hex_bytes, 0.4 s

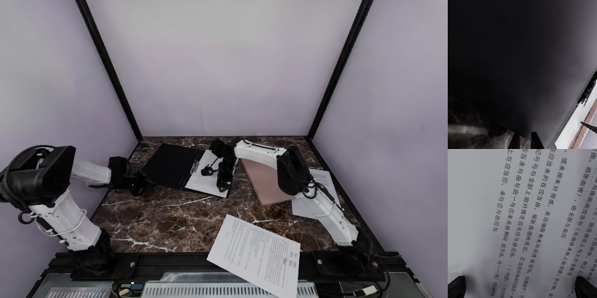R -13 659 514, -21 98 1, 5 0 100, 94. L -349 654 499, 49 72 49, 47 -69 55, 9. Camera 675, 0 65 76, 100 1 0

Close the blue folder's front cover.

7FD8017F98017FC80503F7F97FB7F87FA7F7805FFF
